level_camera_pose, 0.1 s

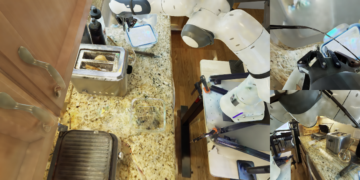R -50 813 864, 0 100 0, 94 0 -35, 29. Camera 828, 0 89 46, 100 0 0
R488703466500600500594500465029

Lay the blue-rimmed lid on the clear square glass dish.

R488703466500600500594500465030
